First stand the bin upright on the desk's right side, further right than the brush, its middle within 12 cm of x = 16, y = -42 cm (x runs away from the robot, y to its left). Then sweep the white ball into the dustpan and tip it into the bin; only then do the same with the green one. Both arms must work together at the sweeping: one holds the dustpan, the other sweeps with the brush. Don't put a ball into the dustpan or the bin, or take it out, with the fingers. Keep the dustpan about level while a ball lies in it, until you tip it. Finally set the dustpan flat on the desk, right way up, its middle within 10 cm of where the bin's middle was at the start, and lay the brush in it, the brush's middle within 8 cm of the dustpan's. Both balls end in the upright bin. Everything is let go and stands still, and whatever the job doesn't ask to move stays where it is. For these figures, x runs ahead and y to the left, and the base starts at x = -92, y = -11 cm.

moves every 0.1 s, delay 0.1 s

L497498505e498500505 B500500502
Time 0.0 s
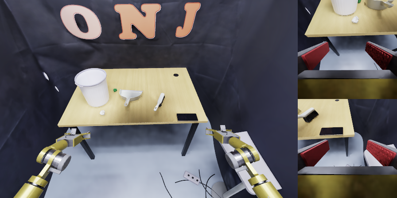C544 R607696384501564577600501498085e611643240 L393702377496568573600503503084e393643238 E500545

R502501499 L491493517500497499500e495499519
R502501499 L480485536500493497500e490496537
L468474551500490496500e485490553
L456461560501487495500e481483563
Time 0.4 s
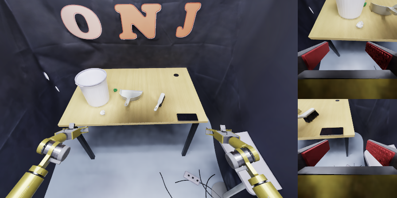C545 R604697381502564577600501496085e605645237 L384699388494569572600499509084e384642249 E500545

L448449565502485494500e479475568
L443439562502483493500e479467568
L442432556503482492500e479460564
L445431546503483492500e481458555
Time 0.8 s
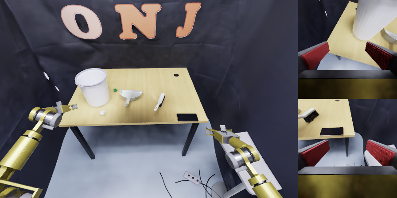C545 R604697381502564577600501496085e605645237 L361678414484569571594488533084e376631276 E500545

L453437534503485492500e484460544
L465449524503488493500e488468531
L480470513502493496500e493480517
L494488504e498493506
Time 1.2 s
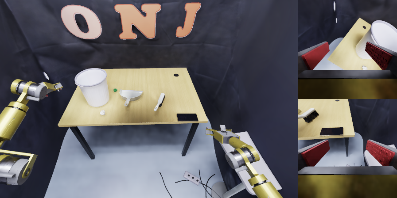C545 R604697381502564577600501496085e605645237 L343655427477568569583476551084e370617292 E500545

hold
L502501500
L503502500
L503502500
hold
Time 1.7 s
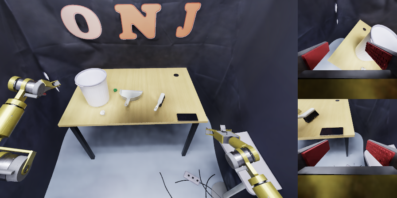C545 R604697381502564577600501496085e605645237 L341653427477568569582475552084e369615294 E500545

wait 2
B504502496
B509504493
B513506490
B516508490
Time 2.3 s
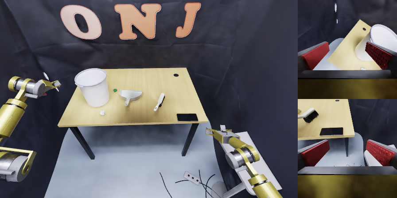C545 R604697381503564577600501496085e605645237 L342654428477569569582475552084e369616294 E500545

B517509488
B517509488
B517510488
B517509488
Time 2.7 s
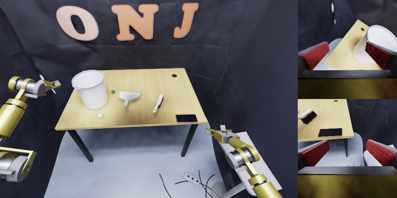C544 R604695378502564577600501497085e607642234 L342651423477569569581475552084e370613289 E500545

B517510488
B517509487
B517509487
B517509487
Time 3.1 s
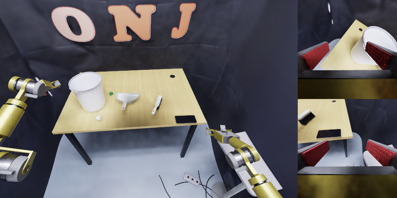C544 R602693383503564577600501496085e603640239 L340650431478569569582475551084e367611297 E500545

B517509488
B517510488
B518510488
B518510488
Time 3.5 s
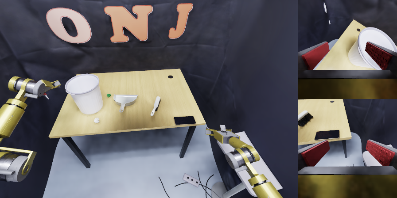C545 R605696383501564577600501498085e609643239 L342652426476569569581475553084e372614293 E500545

B518509487
B517509487
B517509488
B517509488
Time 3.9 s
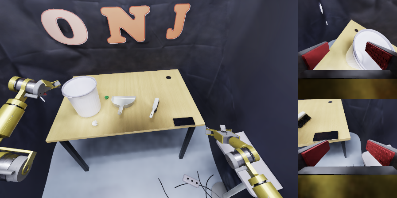C545 R609696387502564577600501497085e611643243 L347652432477569569582475552084e375614299 E500545

B517510488
B517510487
B517510487
B517509487
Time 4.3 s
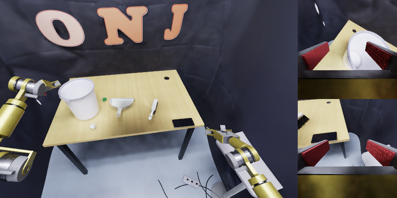C544 R606695382503564577600501496085e607642238 L344651430477569569582475551084e371613296 E500545

B517509487
B513507491
B508505495
B504503497
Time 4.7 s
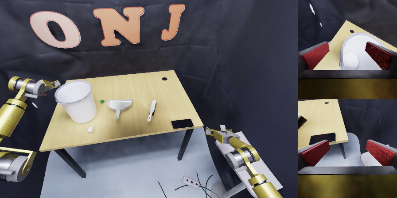C545 R606697379502564577600501496085e608645235 L344654426477569569582475552084e371616292 E500545

hold
hold
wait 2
L499511501e501501499
L497535503e504505497
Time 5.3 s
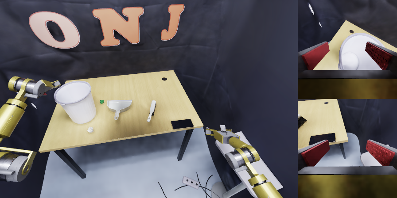C545 R606697379502564577600501497085e608645235 L344654426477568569582475552084e372616292 E500545

L497555502499499500500e507508495
L499548498e506507496
L500521498e503504497
L500504499
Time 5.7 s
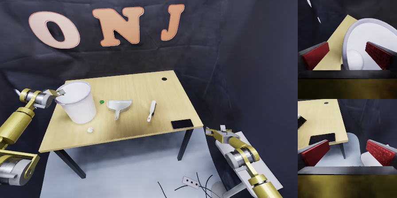C545 R606697379502564577600501497085e608645235 L343672426477569568581476553084e373618290 E500545

hold
hold
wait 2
R500500500500514517500 L500500500500500500460
R500500500501528533500 L500500500500500500460
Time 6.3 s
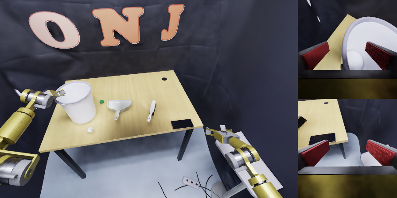C545 R606698379502564576600506492085e606645235 L343672426477569568581476553080e374618290 E500545

R499499501501532538500e463499502 L500500500500500500460
R499500500501532538500e470498504 L500500500500500500460
R500499501501532537500 L500500500500500500464
R498500500501532538500 L500500500500500500477
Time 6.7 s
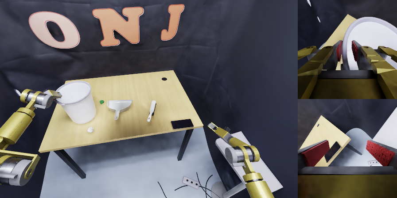C545 R607698379503565576568555451085e591644237 L343672426477569568581475553019e374618290 E500545

R498499501502532538500e470493507 L500500500500500500486
R499499501502532538500e476493507 L500500500500500500486
R500500500501531537500 L500500500500500500486
R498500500501532538500
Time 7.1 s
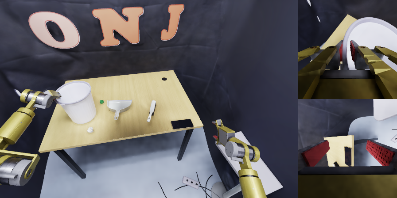C545 R607698379503564577499577436085e578641240 L343672426477569568581475553015e374618290 E500545

R499499500501531537500e501500500
R500500500501530536500e505502498
R500500500501521526500 L500496501
R500500500500512514500 L499492501
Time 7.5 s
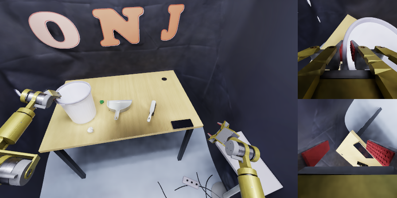C545 R606698379502564577436560452085e575640241 L343672426477569568581475553015e374618290 E500545

R501500500500508509500 L499492501501499500490
R500500500500507508500e508503497 L499492502
R500500500500507508500e509503496 L499492501
R500500500500506507500 L499492501
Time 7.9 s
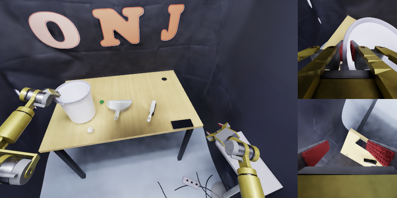C545 R606698379502564577420547463085e575640241 L343670426476569568581476553015e374618290 E500545

R500500500500505506500 L499494501500499499490
R500494500501508509500e505502498 L499491502
R500488500501511513500e504502498 L498487502
R501487500500511514500 L498486502501498499490
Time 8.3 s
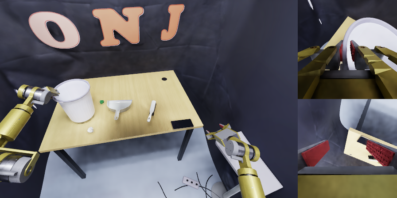C545 R606696379502564577410534474085e576641241 L342666426476569568581476554015e373617292 E500545

R500485501500512515500 L498487502
R499490501501507508500e502501499 L499492502
R500497500e505502497 L500497501
hold
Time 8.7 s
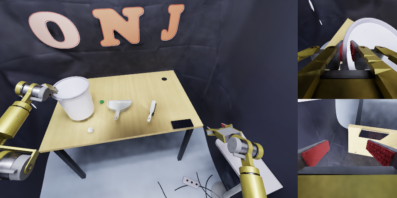C545 R606692379502564577403520486085e575640241 L342662427475569568580475555015e373616293 E500545

hold
hold
L511494506501502499490e500497503
L541482519502507499490e500491509
L575469531504513499490e500485515
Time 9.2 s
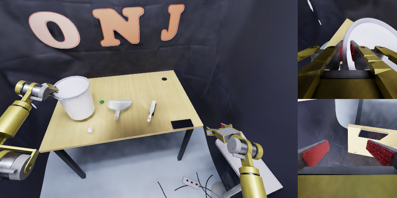C545 R605692379501564577403520485085e575640241 L346660429477569569581474552015e373614294 E500545

L597463532505516499490e501481518
L600467523503517499490e502481518
L586476512501515500490e503483515
L554485505501509500490e502489509
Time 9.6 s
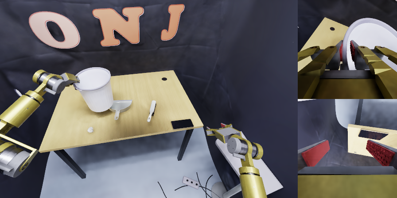C545 R605692379501564577403520485085e575640241 L384647440495566575590471532015e374608300 E500545

L521495502501504500490e500496503
L504500500
hold
hold
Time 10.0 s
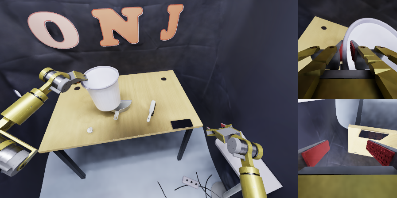C545 R605692379501564577403520485085e575640241 L394645440500565576592470526015e374606303 E500545

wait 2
B506502494
B511503489
B515503484
B518504482
B519504480
B519504479
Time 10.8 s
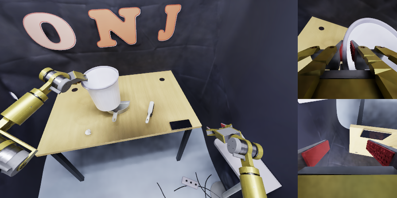C544 R603693381501564577403520485085e574642242 L392647441500565576592470526015e372607302 E500545

B519504479
B519504479
B519503479
B519503479
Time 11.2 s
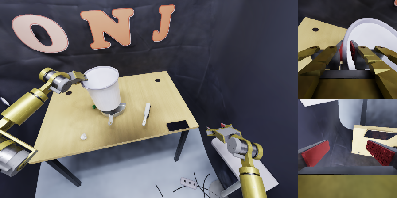C544 R610687383500564577403520484085e582635244 L398640441499565576592470527015e380601302 E500545

B519503479
B519503479
B519502479
B519502479
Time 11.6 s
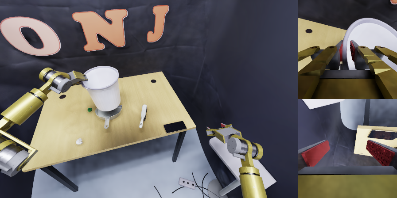C545 R605698379501564577403520485085e576647240 L393652438499565576592470526015e374612300 E500545

B519502479
B519502479
B519502479
B519501479
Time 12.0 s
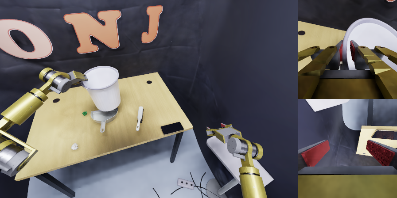C545 R606692381501564577403520485085e577640242 L394645440499565576592470526015e375606302 E500545

B519501479
B519501479
B519502479
B519502480
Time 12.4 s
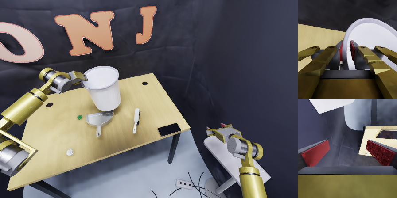C545 R608690382501564577403520485085e579639243 L397644442499565576592470526015e377604303 E500545

B519502479
B520502479
B520502479
B520502479
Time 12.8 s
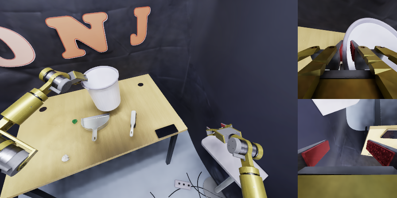C545 R606696379501564577403520484085e577644240 L394649438499565576592470527015e375610299 E500545

B519502479
B519501479
B519501479
B519501479
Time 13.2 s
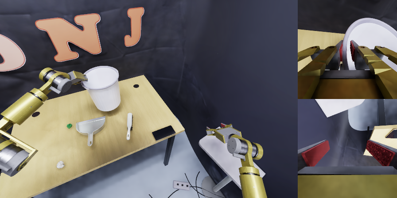C544 R608688381503564577403520487085e575637243 L398642446501565576592470524015e375602308 E500545

B520502479
B520502479
B520502479
B519502479
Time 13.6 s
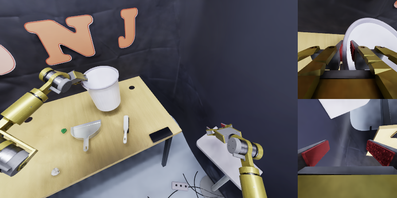C544 R606689384501564577403520485085e576637246 L394642445500565576592470526015e374603306 E500545

B519502479
B519502479
B519502479
B519502479
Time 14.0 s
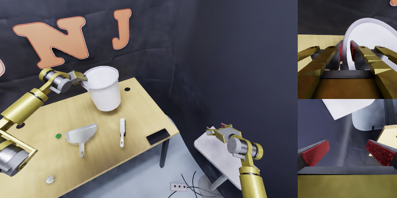C544 R606691384501564577403520485085e577640246 L395644444500565576592470526015e375605306 E500545

B519502479
B520502479
B520502479
B520502479
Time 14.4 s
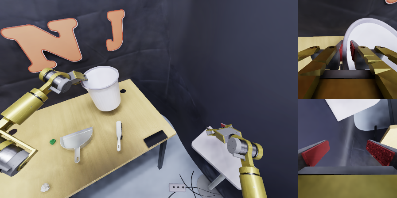C545 R606693381501564577403520485085e578642242 L395646440499565576592470526015e376607301 E500545

B520502479
B519502479
B519502479
B514501485
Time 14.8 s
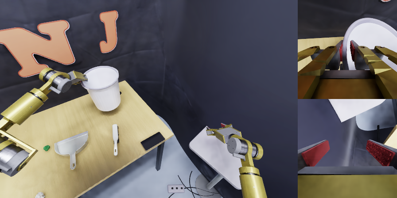C544 R606690383501564577403520485085e577639244 L395644443500565576592470526015e375604304 E500545

B510501490
B505500494
hold
hold
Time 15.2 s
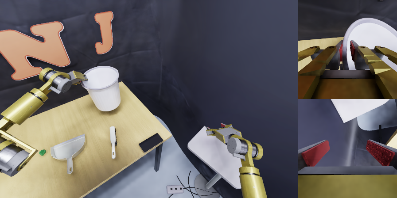C545 R608692383502564577403520486085e578640245 L397645445500565576592470525015e377606306 E500545

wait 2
L511527496498501501490e507508497
L533576485496505502490e518524489
L540588478495507502490e520528485
L522549485496504501490e511515492
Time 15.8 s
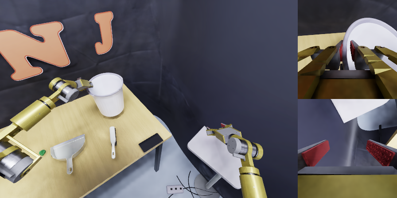C545 R608692383502564577403520486085e578640245 L405663441502567574594473522015e380611304 E500545

L504510497
hold
hold
hold
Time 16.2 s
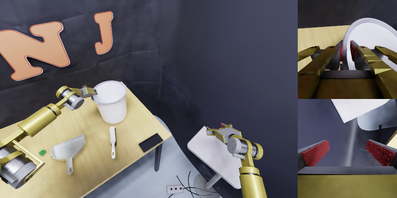C545 R608692383502564577403520486085e578640245 L408671439503569572594474521015e383614302 E500545

L501500500500500500540
L500500500500500500540
L500500500500500500540
L500500500500500500528
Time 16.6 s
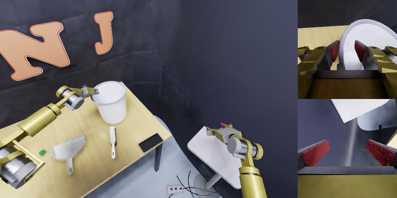C545 R608692383502564577403520486085e578640245 L409671439503569572594473521038e383614302 E500545

L500500500500500500514
L500500500500500500507
hold
hold
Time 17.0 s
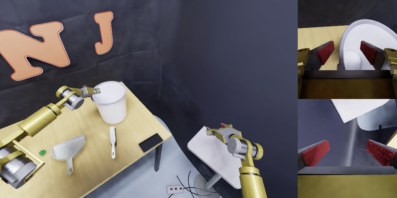C545 R608692383502564577403520486085e578640245 L409671439503569573594473521065e383614302 E500545

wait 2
L500496500
L500491500
L500488501
L501488501
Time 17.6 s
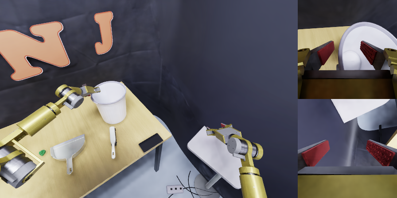C545 R608692383502564577403520486085e578640245 L409669439503568573594473521065e383613302 E500545

L501488500
L500488500
L500488501
L500488501
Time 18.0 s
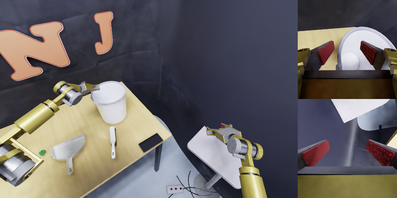C545 R608692383502564577403520486085e578640245 L409663439503568573594473521065e382612303 E500545

L500488501
L500488501
L500493501
hold
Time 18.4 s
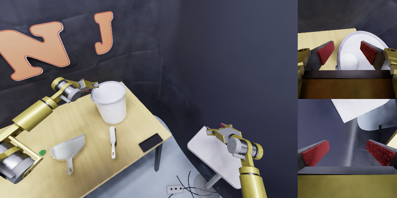C545 R608692383502564577403520486085e578640245 L409659440503568573594473521065e381611304 E500545

hold
hold
L494502496499499502500e500503498
L477506486496495506500e499505496
L457508474493492509500e496506493
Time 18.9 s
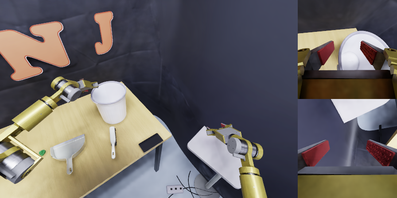C545 R608692383502564577403520486085e578640245 L406659438500570572594476523065e381611304 E500545

L446507464491489511500e495508492
L442505460490488511500e495507492
L451502464491490509500e496506493
L469500476495493506500e497504495
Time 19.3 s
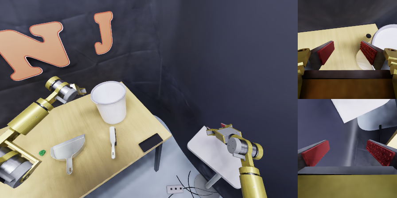C545 R608692383502564577403520486085e578640245 L384662423478577560591495540065e380614301 E500545

L489500490498497502500e498502498
L498500498
hold
hold
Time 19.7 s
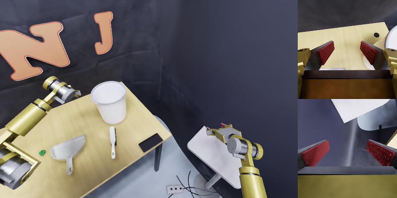C545 R608692383502564577403520486085e578640245 L379662419473578556590499544065e380615300 E500545

hold
L517514490497501499500e507506497
L561547460489505496500e526520490
L609577421479509493500e548534479
L576551444486506495500e534522486
L584545431484507493500e540522480
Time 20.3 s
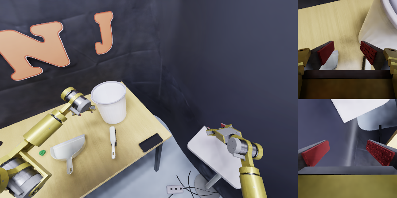C545 R609692383502564577403520486085e578640245 L405682399481589543593502537065e391623295 E500545

L612550395477509492500e557526470
L577531430486507494500e538517478
L557515444490505495500e529511481
L549511446489504496500e528508483
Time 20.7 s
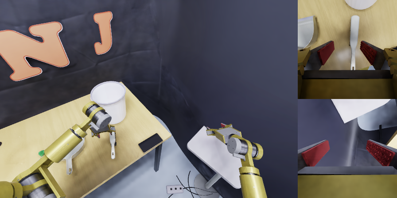C545 R608692383502564577403520486085e578640245 L438697368492597522596501527065e407631287 E500545

L530505471494503497500e516504491
L506501495
hold
hold
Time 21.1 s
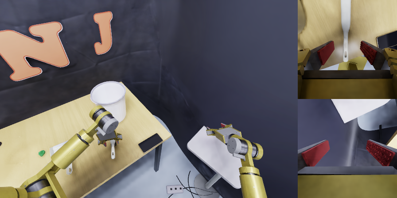C545 R608692383502564577403520486085e578640245 L448699357496599515597500525065e413632283 E500545

hold
L500510500e499502498
L500534499e497505493
L499553495e496507489
L497545493e497505491
L497520495e499502497
